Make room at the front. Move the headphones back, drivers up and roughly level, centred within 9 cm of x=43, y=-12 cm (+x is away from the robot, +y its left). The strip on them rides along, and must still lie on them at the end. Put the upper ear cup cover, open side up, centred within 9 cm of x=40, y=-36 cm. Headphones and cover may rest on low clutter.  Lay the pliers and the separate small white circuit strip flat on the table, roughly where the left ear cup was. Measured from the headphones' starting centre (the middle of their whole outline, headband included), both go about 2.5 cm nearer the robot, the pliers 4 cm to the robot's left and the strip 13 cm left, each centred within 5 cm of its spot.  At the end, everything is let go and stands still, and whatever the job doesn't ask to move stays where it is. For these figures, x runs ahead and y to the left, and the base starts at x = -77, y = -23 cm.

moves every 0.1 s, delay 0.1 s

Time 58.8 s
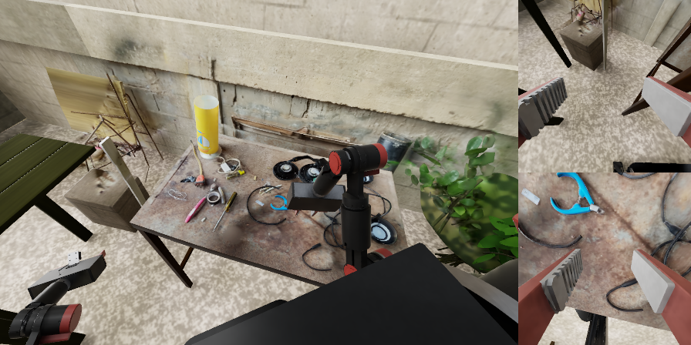C547 R544646344497597523600503500044e567630293 L361683324471566570593501537070e404636204 E480548

R543491471508482499500
R540492472506483499500
R528495480504488500500
R517497488503493500500
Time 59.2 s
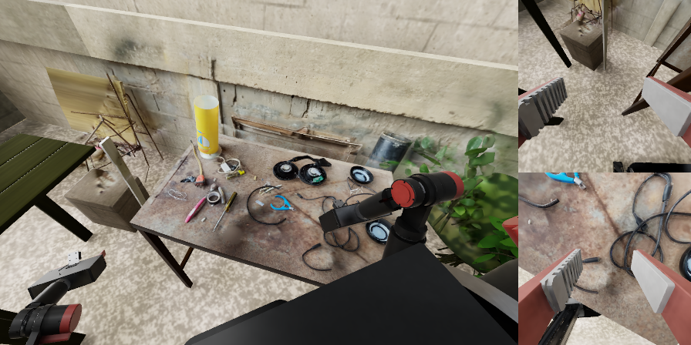C547 R562642332490594532596501527044e584635286 L361683325471566570593501537070e404636204 E480548

R508498494501497499500
R502500499
hold
hold
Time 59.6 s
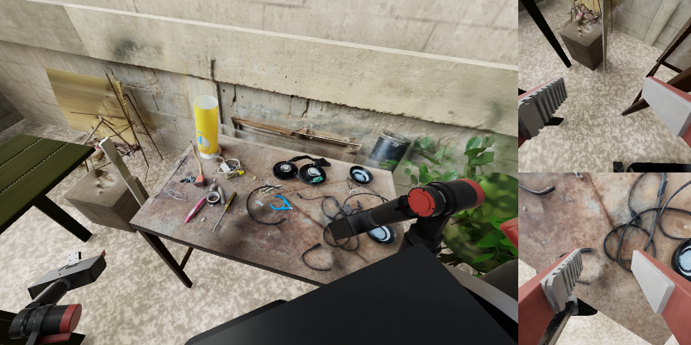C547 R565642329489594532595500531044e588636283 L361683325471566570593501537070e404636204 E480548

hold
hold
hold
hold
